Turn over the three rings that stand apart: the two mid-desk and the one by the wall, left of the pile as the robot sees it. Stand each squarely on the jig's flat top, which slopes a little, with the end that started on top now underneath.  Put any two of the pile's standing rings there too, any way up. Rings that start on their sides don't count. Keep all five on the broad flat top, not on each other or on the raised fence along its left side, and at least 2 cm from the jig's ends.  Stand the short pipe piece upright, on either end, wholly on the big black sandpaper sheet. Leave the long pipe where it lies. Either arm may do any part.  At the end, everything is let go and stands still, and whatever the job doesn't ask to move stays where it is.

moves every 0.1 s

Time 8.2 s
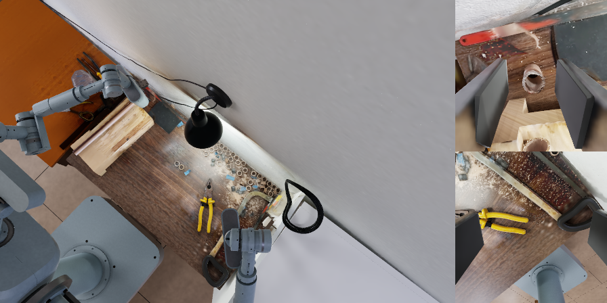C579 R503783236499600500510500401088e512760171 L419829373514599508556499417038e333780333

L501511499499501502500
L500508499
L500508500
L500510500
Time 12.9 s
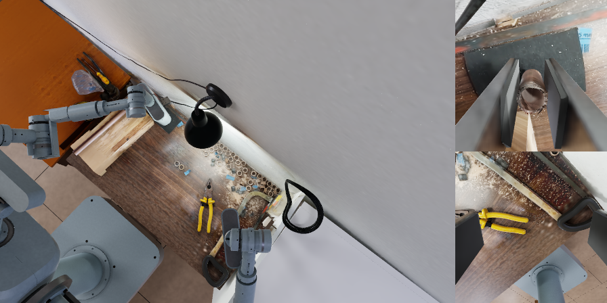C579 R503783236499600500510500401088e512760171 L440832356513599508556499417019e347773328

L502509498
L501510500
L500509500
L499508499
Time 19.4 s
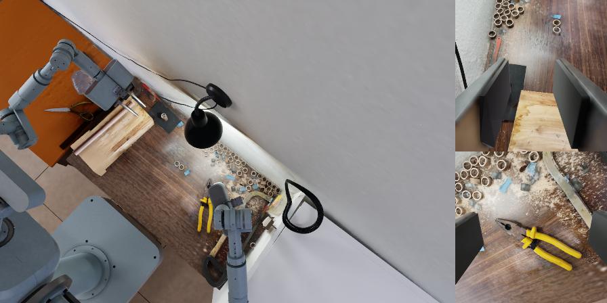C579 R501799268510597523538518409088e512759173 L423797348555574461442501419035e317784338

R491525544509484491500e501497505
R488525544510483490500e501497504
R485525542510481489500e502496504
R481524539510479489500e502495504
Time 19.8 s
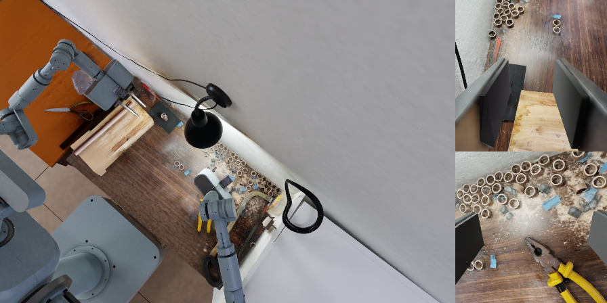C579 R495810288515589542565523427088e513758175 L423797348555574461442501419035e317784338

R478523535510479489500e503495504
R475521531509478488500e503494504
R471520526509477488500e503494504
R467520521509477489500e503494503
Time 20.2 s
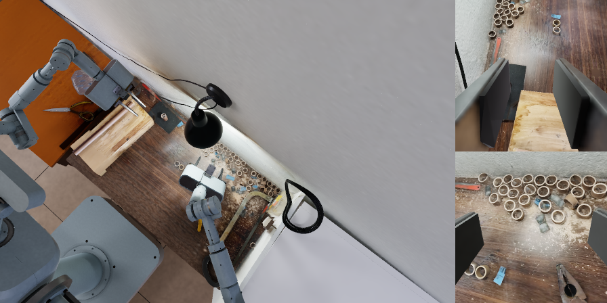C579 R484818302512579560589518458088e514755176 L423797348555574461442501419035e317784338

R466520514508477490500e503494503
R465518509508478491500e504494503
R465517504507479491500e503494503
R466515499506480492500e503495503
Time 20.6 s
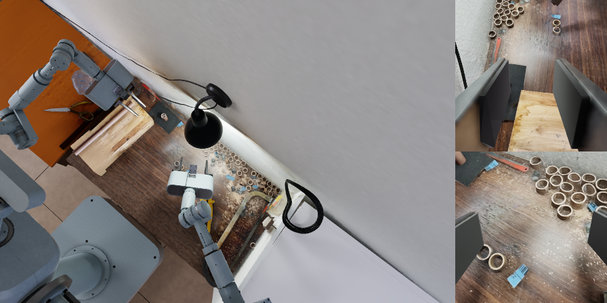C579 R468826306500570572599508492088e515753177 L423797348555574461442501419035e317784338

R469513496505482494500e503495502
R474512495504485495500e503495502
R478510494504488496500e502496502
R485507494503491497500e502497501
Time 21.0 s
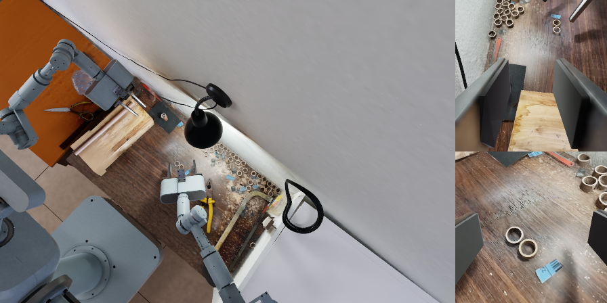C579 R457830304489565575599501514088e516751178 L423797348555574461442501419035e317784338

R492504497501495498500e501498501
R497501499e500500501
hold
hold
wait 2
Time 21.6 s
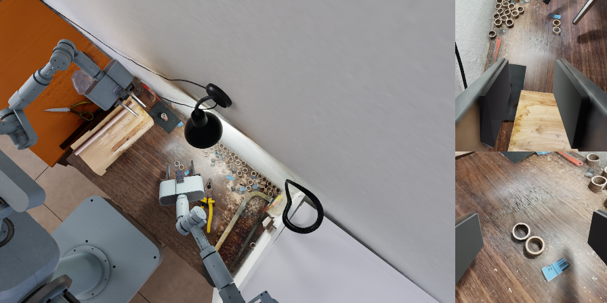C579 R456831304488565575599500516088e516751178 L423797348555574461442501419035e317784338

R501502501500500500460
R500504501500500501460
R500504501500501500463
R500503501500501500480
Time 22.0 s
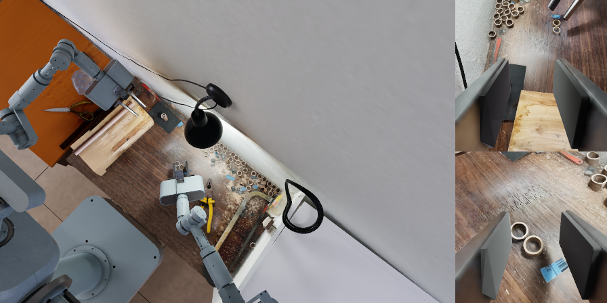C579 R456832304488565575599499516037e516751179 L423797348555574461442501419035e317784338

R499502500500500501494
R500501500
R500502500
R500503500
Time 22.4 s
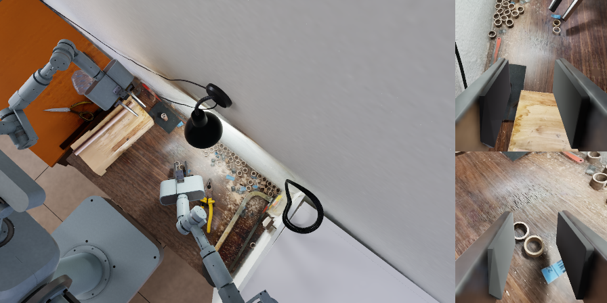C579 R456833304488564576599500516034e515752179 L423797348555574461442501419035e317784338

R500503500
R500502500
R500502500
hold
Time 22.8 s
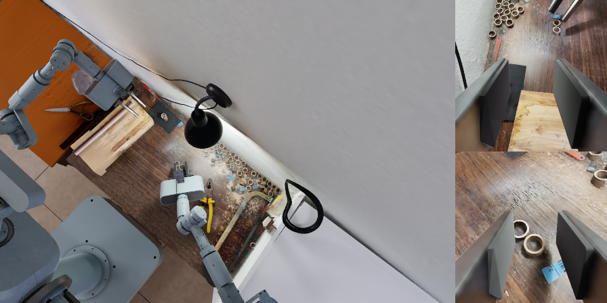C579 R456834304488564575599500516034e515752179 L423797348555574461442501419035e316784338

R500501500
R499502500
R500503500
R500503500
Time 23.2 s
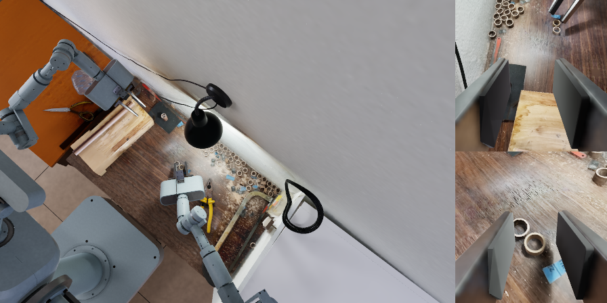C579 R456835304488564575599500516034e515753179 L423797348555574461442501419035e316784338

R500502500
R500502500
hold
hold
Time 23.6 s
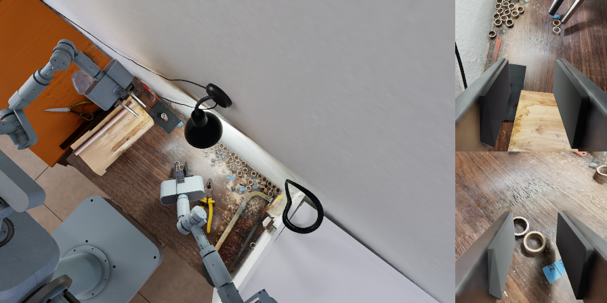C579 R456835304488565575599500516034e515753179 L423797348555574461442501419035e316784338

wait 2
R499504501
R499508502
R499509502
R499508502
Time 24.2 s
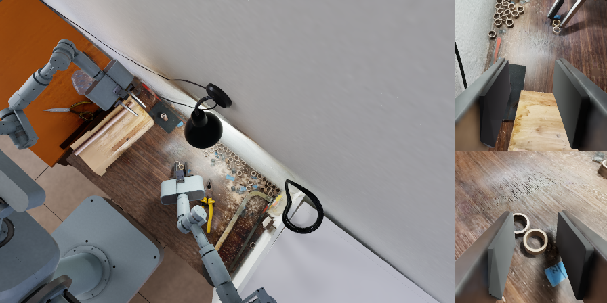C579 R456838305488564575599500516034e513755179 L423797348555574461442501419035e316784338

R499504501500500499478
R500501500500500499478
R500500500500500500493
R500500500500500500494
R500500500500500500494
R500494500500500500504
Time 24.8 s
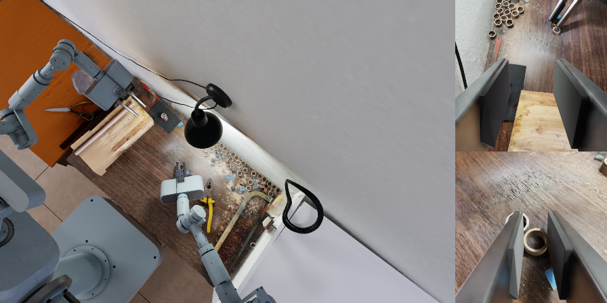C579 R455839305488565575599499516018e513755180 L423797348555574461442501419035e316784338

R500488499
R500488500
R500488501
R501487500
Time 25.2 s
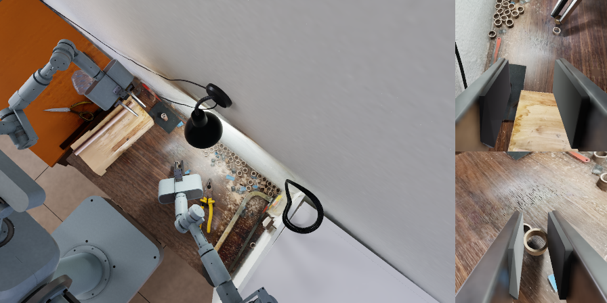C579 R455833306488564576599500516018e514753180 L423797348555574461442501419035e316784338

R501486500
R500486501
R500490501
R500490500
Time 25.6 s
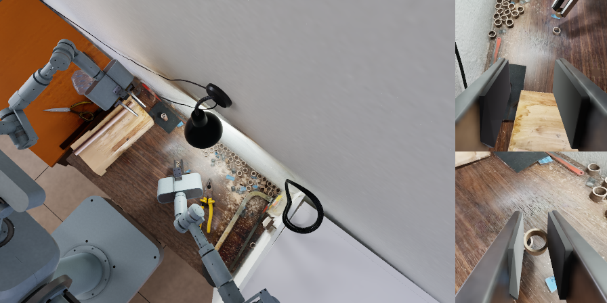C579 R455828306488564576599499516018e516751180 L423797348555574461442501419035e316784338

R501487500
R501490501
R500497500
hold
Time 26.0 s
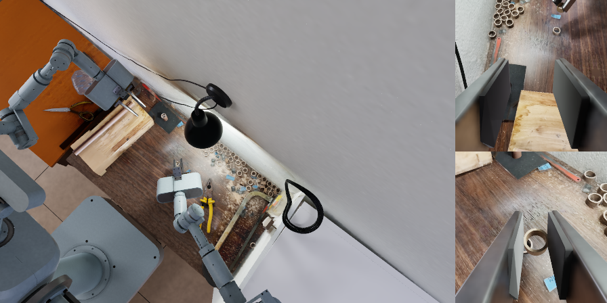C579 R455825306488564576599499516018e517749180 L423797348555574461442501419035e316784338

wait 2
R500499500499501503500 L500501497502503498500
R498498500497503505500 L500501494505506495500
R497497500495504507500 L499502490507508493500
R495496500495504509500 L499503487508510492500
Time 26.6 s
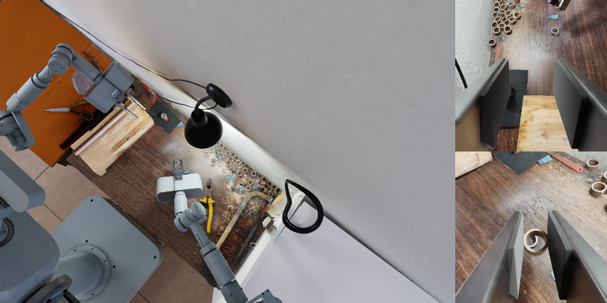C579 R454825305486567572599509511018e518747181 L423797345558572462434513426035e314785337

R498497501497503505500 L499502491505506495500
R498497501496504506500 L499502491505506495500e498506489
R495496500494505510500 L500502488508510492500e495507488
R497496501497503506500 L500502490505507495500
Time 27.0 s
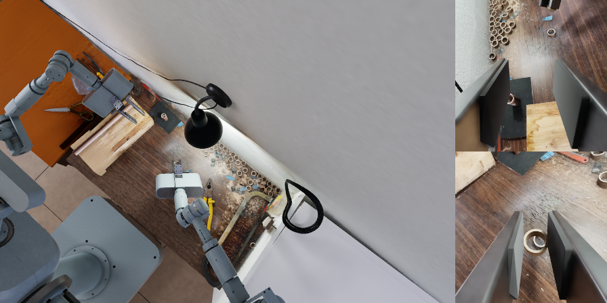C579 R453823305482570569598520505018e519745183 L423798342560570462429526435035e311788334

R498496501496504506500 L499502490505507495500
R495496499494505509500 L500502488508510491500
R497496500496503506500 L499502491505506494500
R497497501496504507500 L499503491505506495500
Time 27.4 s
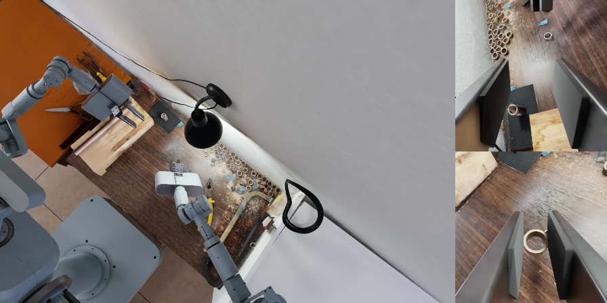C579 R451822304478573565595531497018e519743185 L423799337563568461425539447035e307789332

R495496501494505510500 L500502488508510492500e495505491
R497497500496503506500 L499502491505507495500e498504492
R497496500496504507500 L500502491505507495500
R495495500494506510500 L500502487508510492500
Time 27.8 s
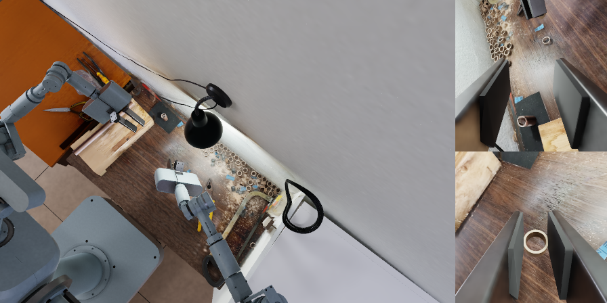C579 R449820304473575561590543487018e520742186 L423799333564565460424552462035e305791329

R498497501496504506500 L499502491505506495500
R497497500495504507500 L499502491505507495500
R494495500493506511500 L500502488508510492500
R496496501496504508500 L499502491505506495500
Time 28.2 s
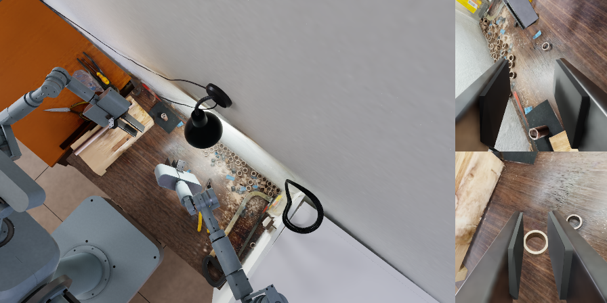C579 R447819304468576557582552477018e519741188 L423800328566563458426563476035e301792328

R496496500495504508500 L499502491505507494500
R495495500493506511500 L500502488508510492500
R497496501496504508500 L499503491505506495500
R496496500495505509500 L499502491505507494500
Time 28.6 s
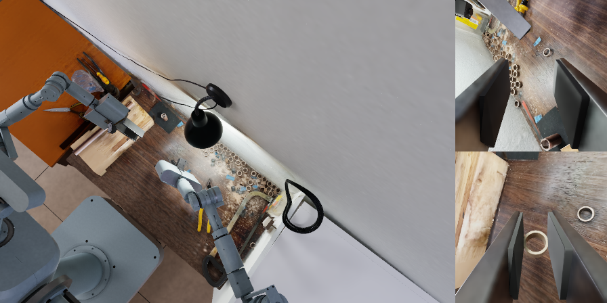C579 R445816305461575554572561467018e519742188 L423801324567560456431571491035e298792328

R494495499492507512500 L499502487508510492500
R496497500495504507500 L499502492505506496500
R496497501495504508500 L499502492505506495500
R494494500492507513500 L500502488508510492500
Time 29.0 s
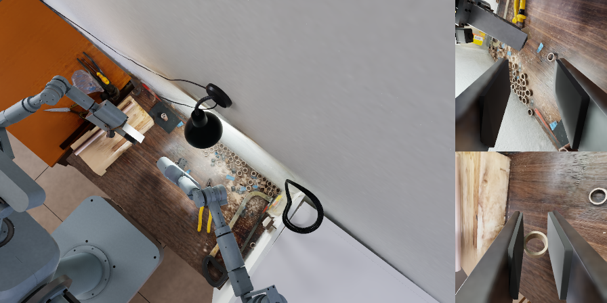C579 R443815304454574550559567455018e519743188 L423801320568557454439579507035e296793328

R497496500495504508500 L499502491504506496500
R496497500496504507500 L499501492505506495500
R494495500493507512500 L499502488508510492500
R496497500495504508500 L500502492504506495500
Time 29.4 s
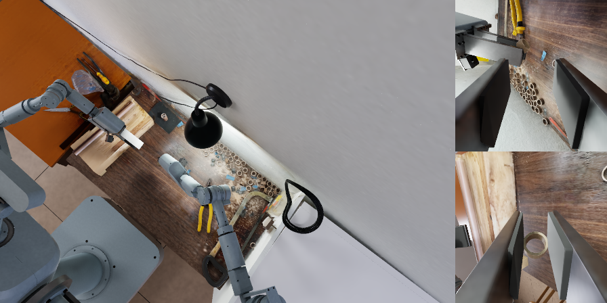C579 R441813304447571547546570446018e518745188 L422801316567555451448583521035e293793328

R496497500495504507500 L500502492504506495500
R494495500493506510500 L500502489507509493500
R496497501495504508500 L499502491505506495500
R496497500496504508500 L499501492505505496500
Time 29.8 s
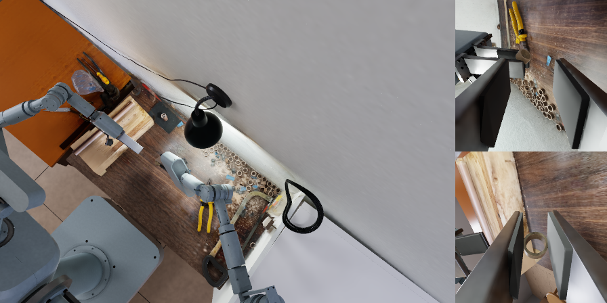C579 R439811305442567546533571437018e517747188 L422802312567554449457584533035e292793328

R496496500495505509500 L499502491506507495500
R496497500495504508500 L500502492505507494500
R498498500497503505500 L500501495503504497500
R498498500497503505500 L499501495503504497500
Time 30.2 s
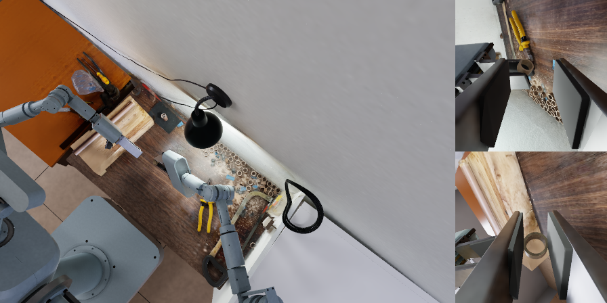C579 R438810305437564545521569431018e516749187 L422802309566552447467585542035e291793329

R497497500496503506500 L500501494504505496500
R497497500496503506500 L500501494503504497500
R497498500497503505500 L500501495503504497500
R497498500497503504500 L499501495503504497500
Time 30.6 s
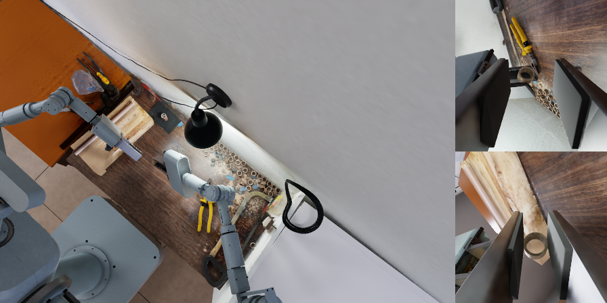C579 R437809304434561545512567427018e515750187 L422803306566552445474584548035e291792330

R499499500498501503500 L500500497502502498500
R499499500498501503500 L500501497502502498500e496496510
R498499500498502503500 L500501497502503498500e495495513
R498498500498502503500 L499501498502503498500
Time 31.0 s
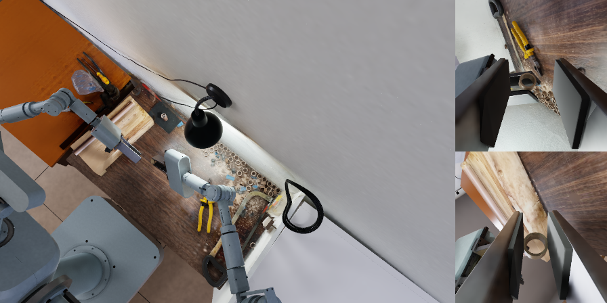C579 R436808305433559544507565424018e515751187 L422803305565551444479583552035e290791332

R499498500498502503500 L500500497502503498500
R499499500498501503500 L499501497502502499500
R498500500498501503500 L500501498502502498500e495494512
R499499500499501502500 L500501497501502498500e494493515
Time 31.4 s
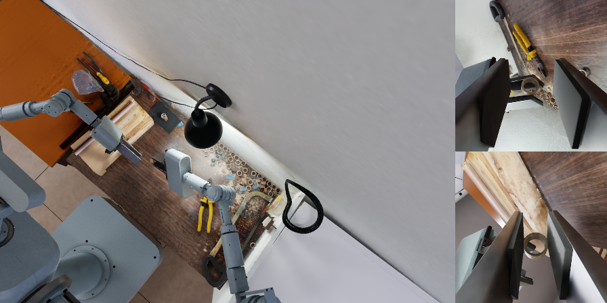C579 R435808305431557544503563423018e514752187 L422803303565551443483582554035e289790335

R499499499499501502500 L499501498502502499500
R499499500499502503500 L499501498502502499500
R499499500
R499499500498501501500 L500500498501501499500e496494512
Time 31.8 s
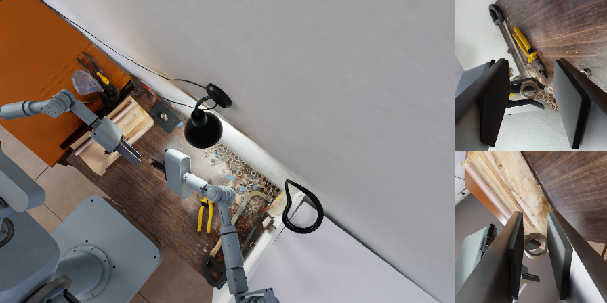C579 R434807305430556544500562422018e514753186 L422803303564551443486581556035e288789337

R499499500498501502500 L500500498502502498500e496492515
R498499500499501502500 L499501498502502498500
R499499500499501502500 L500501498501502499500
R499499500498501503500 L500501498501502499500e499494510
